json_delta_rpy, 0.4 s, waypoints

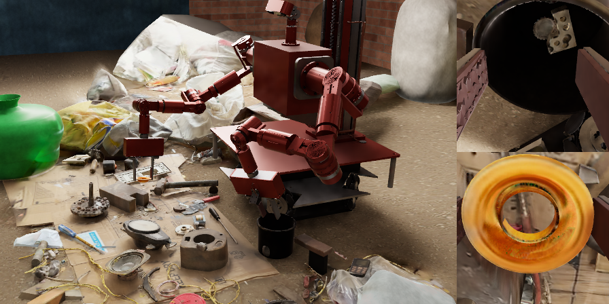R 530 -273 76, 11 16 -98, -99 -10 -12, 67. L 235 364 156, -40 -6 -91, 52 -84 -17, 48. Camera 866 1674 898, -33 -88 -34, -94 35 0

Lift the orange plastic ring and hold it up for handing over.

{"right": {"position": {"x": -35.7, "y": 172.3, "z": 66.0}, "rotation": {"roll": 23.3, "pitch": -4.2, "yaw": -2.2}, "grip": 0.28}, "left": {"position": {"x": 3.9, "y": -2.1, "z": 1.0}, "rotation": {"roll": -0.1, "pitch": 0.0, "yaw": 0.0}}}
